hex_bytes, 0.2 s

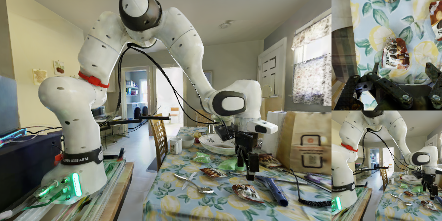R 293 286 473, 0 100 0, 19 0 98, 88. Camera 373, 0 8 100, 100 3 0

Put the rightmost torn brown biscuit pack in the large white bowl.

7D37D88B58017FD818000
